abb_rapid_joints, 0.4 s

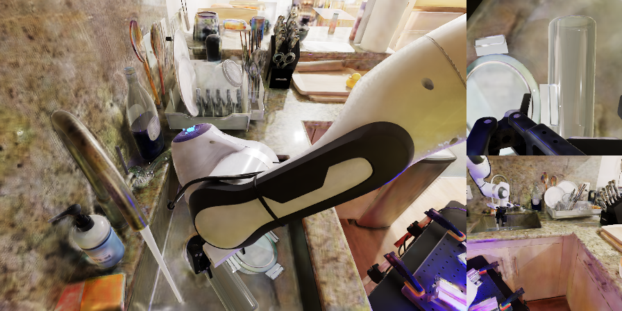R joints 50 46 -6 -87 19 120 32, 426 492 115, -29 0 -96, -1 100 0, 88. Camera 247 611 669, 59 -43 -68, -58 -82 2
MoveAbsJ [49.8,45.9,-5.7,-87.3,18.5,119.6,32.5], vmax, fine, tool0;
g_MoveTo 88.1;

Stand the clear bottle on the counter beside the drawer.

MoveAbsJ [50.1,48.8,-4.0,-86.2,20.0,119.2,32.7], vmax, fine, tool0;
g_MoveTo 87.5;
